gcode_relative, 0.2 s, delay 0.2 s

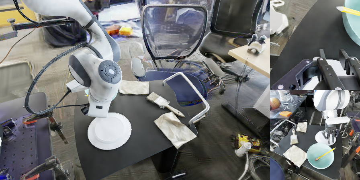R 373 119 58, -17 45 -88, 93 37 1, 30. Camera 338 -420 654, 29 67 -68, 92 -40 0

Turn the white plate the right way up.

G91 G1 X-1.0 Y2.9 Z-5.0 A0.0 B-0.1 C0.1 S29.6
